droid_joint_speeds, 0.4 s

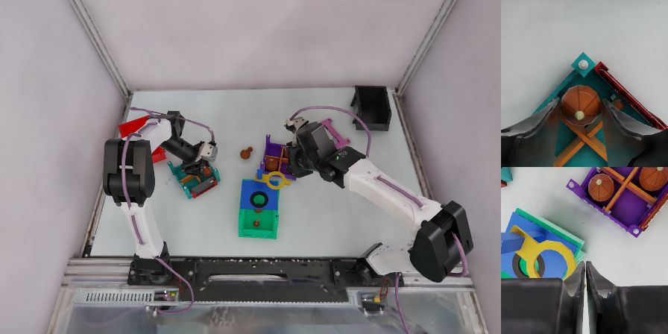R joints 38 78 61 -30 -1 17, 280 -79 173, 54 42 -73, 42 -88 -19, 1. L joints -3 115 79 -62 42 102, 338 198 58, -13 -67 -73, -98 20 -1, 38. Camera -174 13 968, 50 3 -87, 1 -100 -3

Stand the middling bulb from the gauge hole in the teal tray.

[0.00, 0.00, 0.00, 0.00, 0.00, 0.00, 0.98, 0.00, 0.04, -0.04, 0.08, 0.00, 0.00, 1.00]
